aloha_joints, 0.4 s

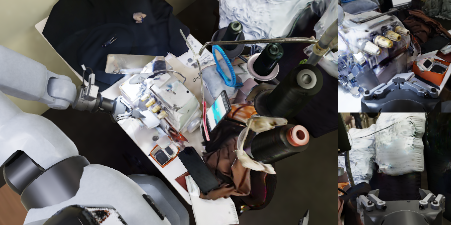R joints -98 61 71 134 41 -36 -29, 413 -319 241, 91 29 -29, 30 -96 -3, 90. L joints 45 22 51 -127 -53 -28 4, 264 263 92, 55 -61 -57, -74 -67 0, 0. Camera 138 -16 973, 22 25 -94, 75 -67 0
[0.783, 0.390, 0.898, -2.215, -0.919, -0.492, 0.075, 0.00, -1.713, 1.065, 1.236, 2.336, 0.723, -0.627, -0.499, 1.00]

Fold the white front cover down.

[0.798, 0.362, 0.931, -2.212, -0.875, -0.508, 0.033, 0.00, -1.713, 1.065, 1.236, 2.336, 0.723, -0.627, -0.499, 1.00]
